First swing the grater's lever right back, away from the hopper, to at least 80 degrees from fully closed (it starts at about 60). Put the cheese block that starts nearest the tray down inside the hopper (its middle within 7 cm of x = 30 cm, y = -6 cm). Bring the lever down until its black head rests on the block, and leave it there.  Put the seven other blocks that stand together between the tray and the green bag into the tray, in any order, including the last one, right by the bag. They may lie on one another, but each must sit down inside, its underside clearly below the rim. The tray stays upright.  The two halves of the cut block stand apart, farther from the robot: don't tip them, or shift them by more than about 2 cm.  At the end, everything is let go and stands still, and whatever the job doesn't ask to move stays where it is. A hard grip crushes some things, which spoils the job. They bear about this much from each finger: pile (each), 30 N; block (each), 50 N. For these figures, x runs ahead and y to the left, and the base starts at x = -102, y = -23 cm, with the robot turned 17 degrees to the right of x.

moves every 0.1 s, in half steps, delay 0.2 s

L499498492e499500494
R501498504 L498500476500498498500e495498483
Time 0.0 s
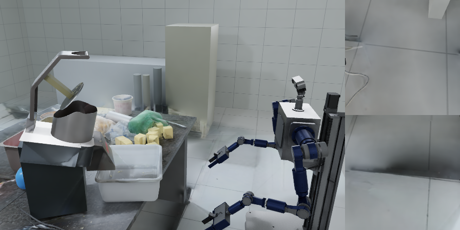C520 R574803788427568510517503599087e702751772 L543803604428568513517499599086e669751576 E500521

R501498506 L493494448497496496500e488494466
L487484423497496496500e483490446
L484470405497494496500e478484431
L481454392495494497500e473476417
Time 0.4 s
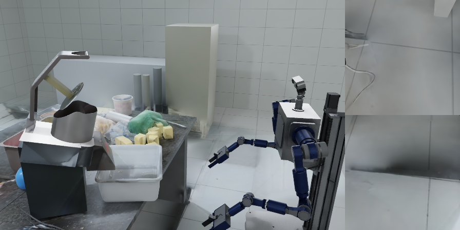C520 R574803788427568510517503599087e702751772 L541800590429570509514501599086e666749565 E500521

L477436382493494497500e467466406
L475416381493496497500e464452399
L475396391494498499500e461440395
L477378403494500499500e461426395
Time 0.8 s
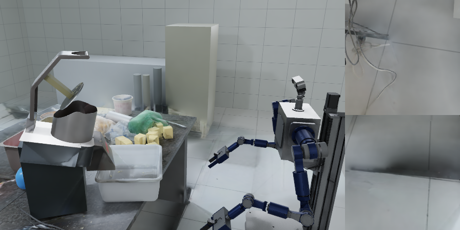C520 R574803788427568510517503599087e702751772 L537787567430572504510504599086e660741549 E500521

L484364420492504499500e460412399
L490352441490508500500e461398405
L499348462487512498500e463388413
L513350481485516496500e465378425
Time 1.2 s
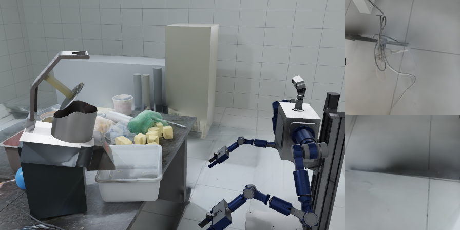C520 R574803789427568510517503599087e702751772 L534757549430572501512511599086e652723527 E500521

L525358502483518495500e471372438
L535368516479518494500e473368450
L545384525476518492500e478370465
L553404527476518490500e484374476
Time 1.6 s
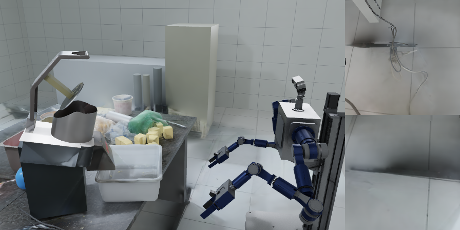C520 R574803789427568510517503599087e702751772 L540722550434575499527525593086e645693513 E500521

L560420528476518488500e490382488
L561438526476516488500e493392497
L556450521476514490500e496404503
L554470517478512488500e495418507
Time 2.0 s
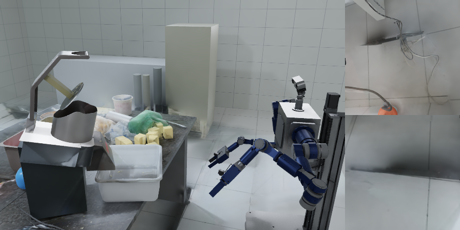C520 R574803789427568510517503599087e702751772 L553704556438578493540540582086e642669510 E500521

L543474511480508491500e499432508
L529476505487504496500e501452508
L519494503493502495500e499476506
L504496501e498494502
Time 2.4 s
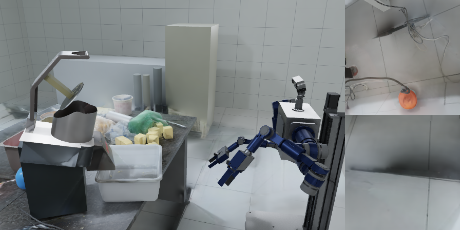C520 R574803789427568510517503599087e702751772 L561700558442581486547547574086e642657511 E500521

hold
hold
hold
hold
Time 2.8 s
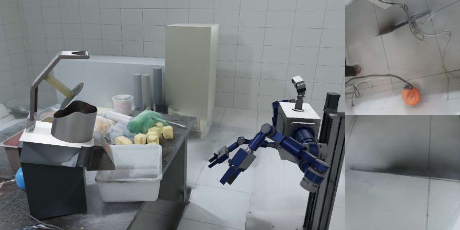C520 R574803789427568510517503599087e702751773 L562699558442580485548548573086e642652512 E500521

R497454507499502496500 L502456510497504505500
R494410513499502494500 L505410519490508510500
R489394518501504494500 L506392521488510512495
R493396516501504492500 L506394521488510512495
R491394518501504494500 L506394521488508512500
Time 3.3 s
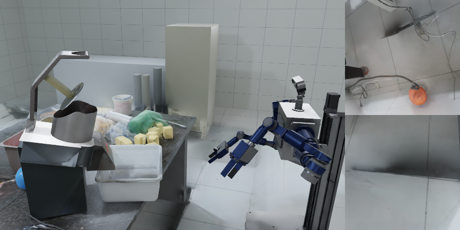C520 R574789791431571511518503598087e696751774 L563685561438577483549555568083e645642515 E500521

R491396518499504494500 L508394521488510512500
R491394518499502494500 L508394521488510514495e531444527
R491394518501502494500 L506396523490508514495
R489394518501504494500 L506396523490508512495
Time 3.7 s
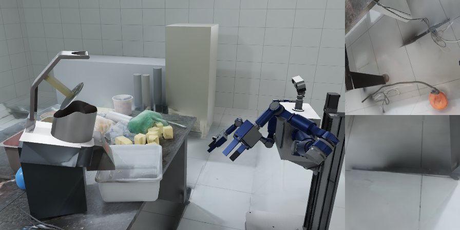C520 R572766794435575512520502598087e681747778 L564662566430569481548565559079e652626521 E500521

R487394519499504494500 L508396523488510512500
R485394519499504494500 L508396523488510512500
R483394521501504494500 L506396523490508512500
R479396522501504494500 L506396523490508512495
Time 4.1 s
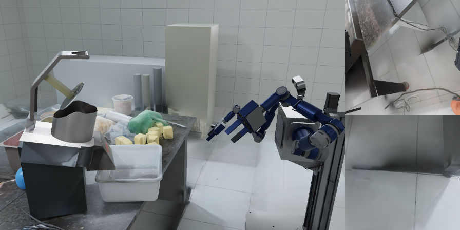C520 R570743798439578514523501597087e661737784 L566640570423560480546574549075e659616528 E500521

R478396522499502494500 L508396521488508512495
R478396522499502494500 L508396521488508512495
R476396523499504496500 L508396523490510512500
R472396523499504496500 L506396523490510512500
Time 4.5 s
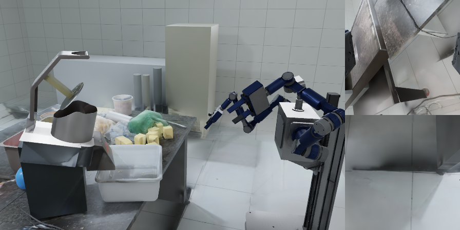C520 R566721803444581515526500597087e643720790 L567617575416551481541582539069e664608536 E500521

R470398524499504494500 L506396523490508512500
R468398524497502494500 L508396523490508512495
R466400524497502494500 L508398523488510512495
R466400524499504494500 L506396523488510512495
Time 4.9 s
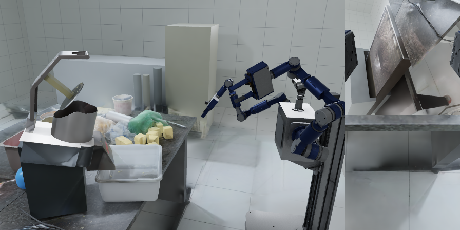C520 R559699808448584515528501596087e632697793 L569593580411542483536589529065e667602544 E500521

R464400527499504494500 L506396523490508512500
R462400527 L508398525490508512500
R464400525497502496500 L508398525490510512500
R464402525497502494500 L506398523490510512495
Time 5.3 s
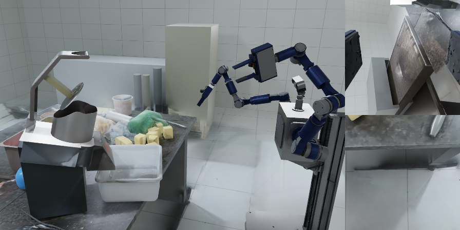C520 R551679814452587515531500595087e628668794 L570571585406532486529594518061e667597555 E500521

R466414526497504496500 L506398523490510512495
R482440511500502498500 L503444516495504507500
R494460501 L499490506
R492470501500500498500
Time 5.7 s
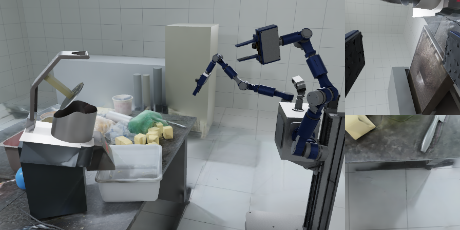C520 R545662820456588515532500595087e632638791 L572551590403523491522597510057e666593564 E500521

R489472506 L501494496
R489468506 L502492498
R491470506 L502492498
R491470506499500496500 L503494493
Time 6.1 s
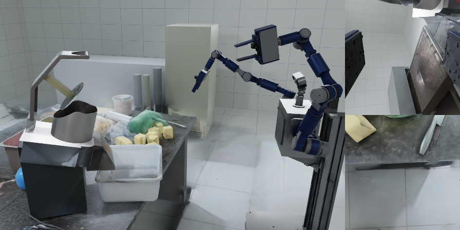C520 R543656821456588515533500594087e636623790 L571553590404525490524597509057e667587559 E500521

R491472506 L503498493
R491474506 L503506495
R491476506499502496500 L502514500
R490478504 L502518502
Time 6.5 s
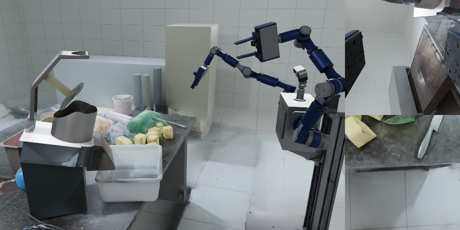C520 R541650822457589515533500594087e634614790 L571550589404525490524597510057e669579552 E500521

R492478503 L502518502
R492480503 L502518500
R494482503 L500522502
R496484503498500498500 L500522502
